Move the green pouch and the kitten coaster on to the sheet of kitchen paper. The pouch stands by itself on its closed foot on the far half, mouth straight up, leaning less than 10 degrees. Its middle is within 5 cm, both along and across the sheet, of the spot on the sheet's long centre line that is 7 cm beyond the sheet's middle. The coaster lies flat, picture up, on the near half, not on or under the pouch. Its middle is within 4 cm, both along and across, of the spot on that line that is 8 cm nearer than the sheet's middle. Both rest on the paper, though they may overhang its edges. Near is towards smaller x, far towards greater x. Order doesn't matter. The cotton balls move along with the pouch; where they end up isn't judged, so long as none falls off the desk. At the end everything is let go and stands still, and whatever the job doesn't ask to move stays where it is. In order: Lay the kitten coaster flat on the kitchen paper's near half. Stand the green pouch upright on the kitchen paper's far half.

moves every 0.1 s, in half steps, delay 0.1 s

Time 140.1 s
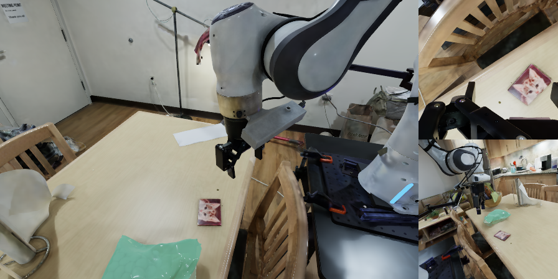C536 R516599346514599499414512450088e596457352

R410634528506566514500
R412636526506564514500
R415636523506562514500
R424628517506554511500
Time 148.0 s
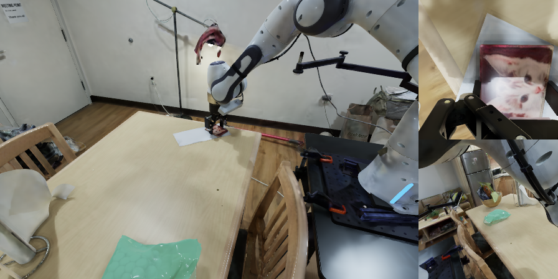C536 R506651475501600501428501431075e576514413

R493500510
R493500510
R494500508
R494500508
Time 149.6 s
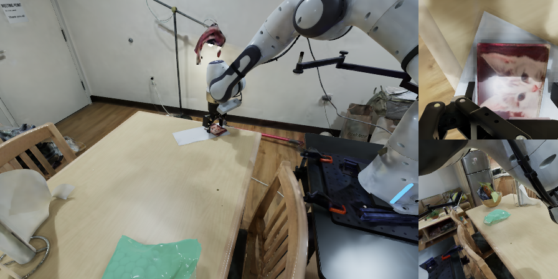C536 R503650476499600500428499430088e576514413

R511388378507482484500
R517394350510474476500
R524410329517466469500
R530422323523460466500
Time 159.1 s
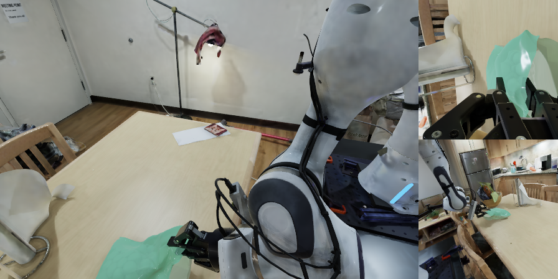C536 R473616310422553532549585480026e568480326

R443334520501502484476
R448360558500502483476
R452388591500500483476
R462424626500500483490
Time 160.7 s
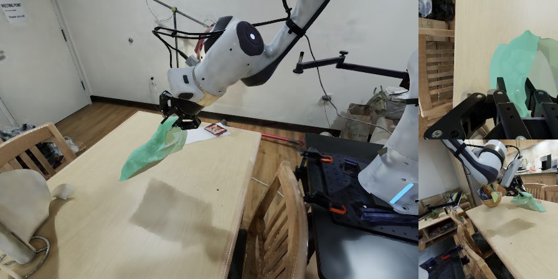C536 R463583387443575534574565481025e581465359

R459506623499496490490
R459506617500496492490
R461504616500496492490
R459504617500496494490
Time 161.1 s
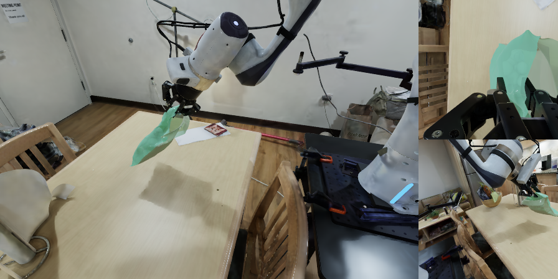C536 R463584406449579535578559480025e579467367

R461504622499496493490
R462506634500496492490
R463508644501498490490
R463510656501498490490
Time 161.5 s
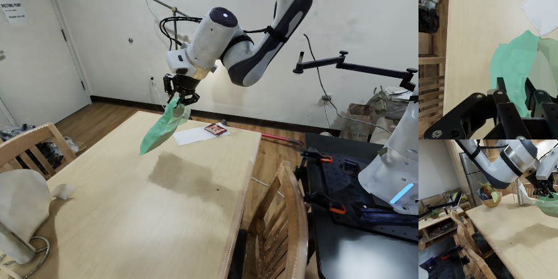C536 R462585424453582534582555481025e579471377

R462514660500498489490
R461518661499498490490
R459520660499498490490
R458524647497500492490
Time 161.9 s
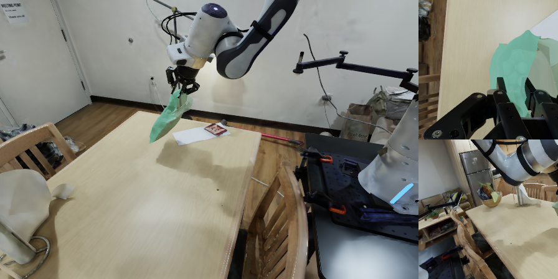C536 R462585447459584535586549483025e580477389

R458526636497500492490
R458530613
R458534596
R462534572
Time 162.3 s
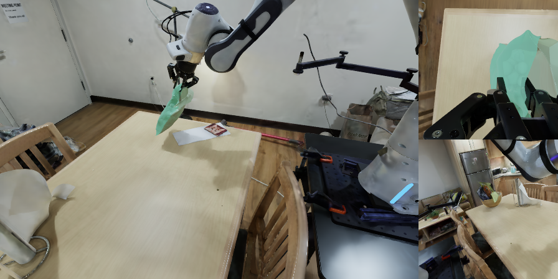C536 R461588466464586535588544483025e579485398

R466534557
R469526537
R472516523
R475510514
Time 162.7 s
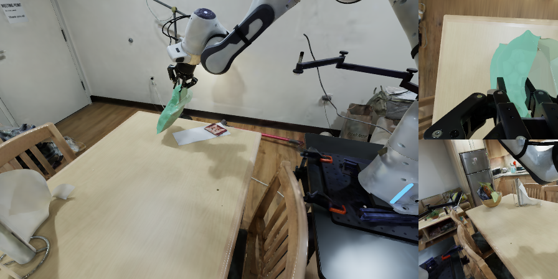C536 R460592473464586535588544484025e578491403

R477506509
R480504509
R483506508
R483506508
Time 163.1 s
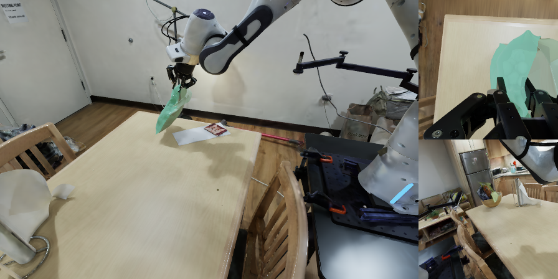C536 R459592474463586534588544483025e577493403

R487506507
R492504503
R494502500
hold
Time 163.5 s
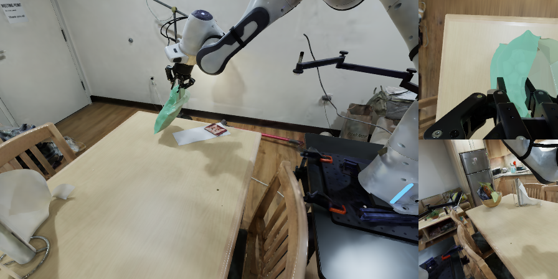C536 R457593475463587533588545482025e576495404

hold
R504496501
R506498500
R506498500
R506498500
R506498500
R506498500
R504498499
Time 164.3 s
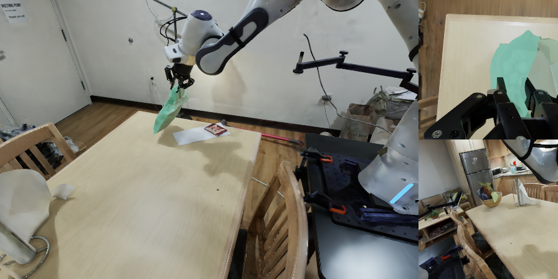C536 R456593475463587534588545482025e576495404

R503498497
R503498497
R503498497
R503496497
R503496497
R503496492501488490490
R503494483503476477490
R500494477504466470490
R494490475504462467490
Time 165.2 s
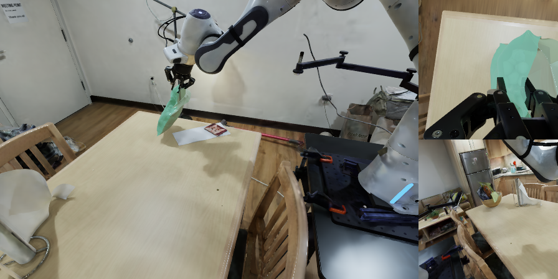C536 R457593474467588533592538489025e576495403

R490492479504460467490
R490496482503460466490
R489500486501460467490
R486506486501460467490
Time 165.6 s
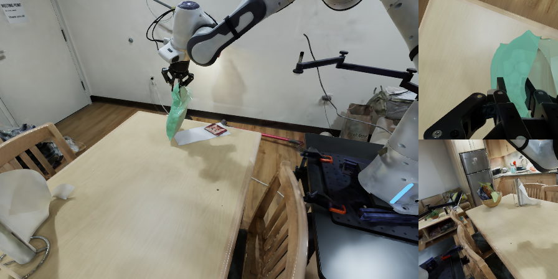C536 R458591469478593530597520510025e575494402

R482512487503460469490
R479518490501460470490
R479522493501462470490
R479522499503464472490
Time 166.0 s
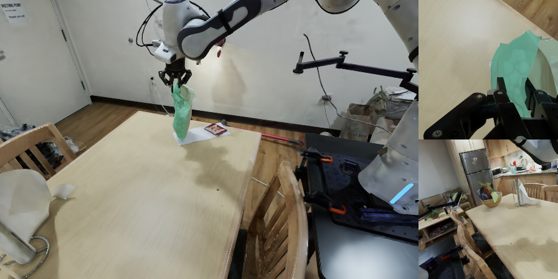C536 R459590464489595528595502530025e571496400

R479522504501472479490
R480522509503474480490
R483522511503474480490
R486522514504476482490
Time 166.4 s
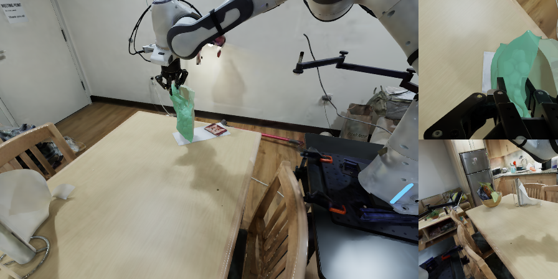C536 R458591461498596527589489545025e567500398

R486520517504484487490
R487518521503492494490
R490516524
R493514527
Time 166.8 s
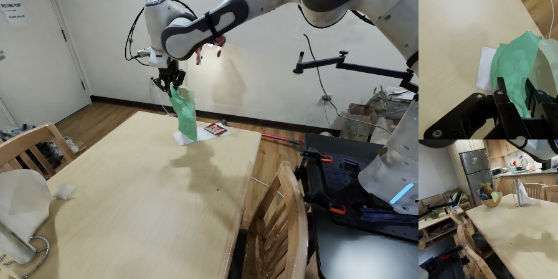C536 R457592459502596528583483553025e565503397

R494514525
R496514524
R494512520
R493508513
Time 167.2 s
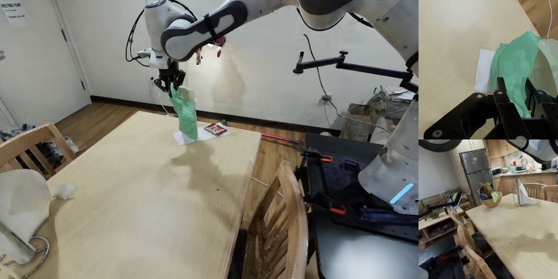C536 R457594461502596529583482553025e564505397

R493500507
R496496504
R499494501
R501496499
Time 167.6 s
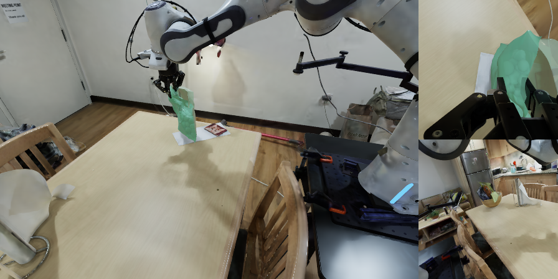C536 R456595463502596529583483552025e563508398

R503498497
R503500497
R503500497
R503500497
R503500497
R503500497
R503500497
R503500497
R503512497
R503522497
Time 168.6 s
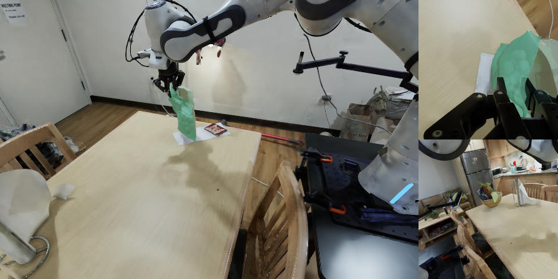C536 R456594463502596528583483553025e563508398

R501528499
R500530503
R497524506
R496522507
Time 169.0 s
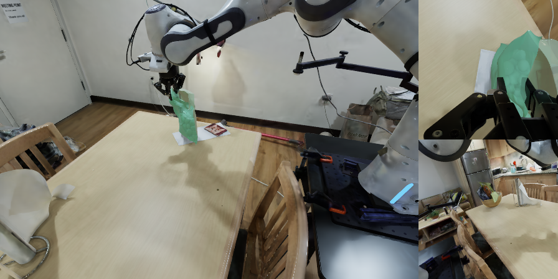C536 R457598462503596528583482553025e563509398

R494522508
R493522510504502504490
R493524510504502504490
R492520508504502504490
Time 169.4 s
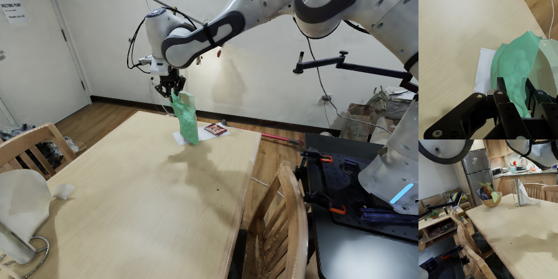C536 R457600461504596527582482554025e563510398

R492514508504502504490
R492510508504502504490
R492510508504502504490
R492510508504502504490
R492510508504502504490
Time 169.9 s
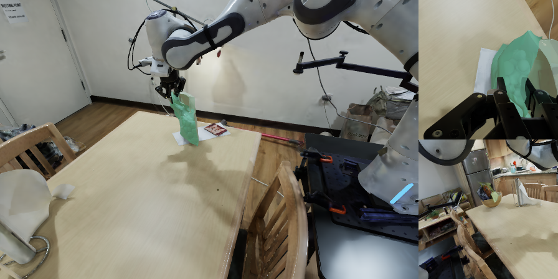C536 R457601462503596527582482554025e563510398

R493510507504502504490
R496510504
R500510503
R503510503
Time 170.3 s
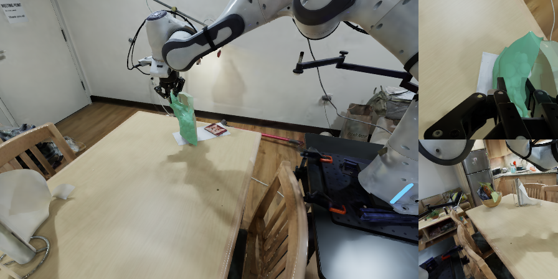C536 R456601462501596529583483553024e563510398

R504508501
R506508500
R506508500
R506508500
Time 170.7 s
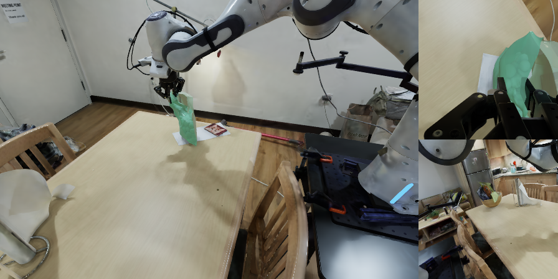C536 R455601462501595530583483553024e563510398

R506508500
R506508500
R506508500
R506508500499502499520
R506508500499502499520
R506508500499500499520
R501500499499500499511
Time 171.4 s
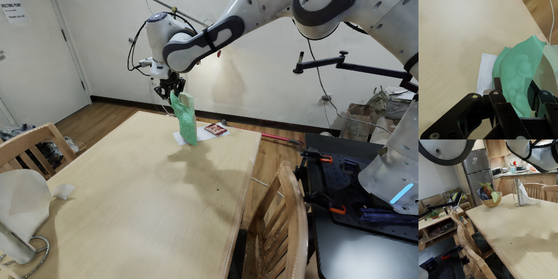C536 R456603463502595530583482552037e563511398

R494472492
R493450487
R494424480
R496406473
